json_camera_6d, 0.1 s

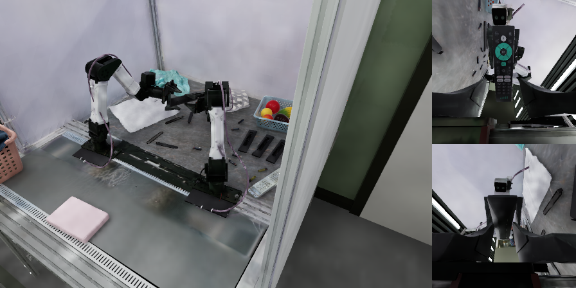R -141 -227 1463, -73 -42 54, -13 86 50, 44. L -187 -222 1445, 98 20 -9, 13 -85 -51, 86. Camera 902, 0 -77 -64
{"right": {"position": [-0.141, -0.227, 1.463], "rotation": [0.672, -0.298, 0.678, -0.127, 0.856, 0.501], "gripper": 0.044}, "left": {"position": [-0.187, -0.222, 1.445], "rotation": [0.175, -0.482, 0.859, 0.132, -0.853, -0.505], "gripper": 0.086}}

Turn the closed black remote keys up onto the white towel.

{"right": {"position": [-0.141, -0.227, 1.463], "rotation": [0.672, -0.298, 0.678, -0.127, 0.856, 0.501], "gripper": 0.000}, "left": {"position": [-0.186, -0.223, 1.444], "rotation": [0.174, -0.484, 0.857, 0.126, -0.853, -0.507], "gripper": 0.086}}
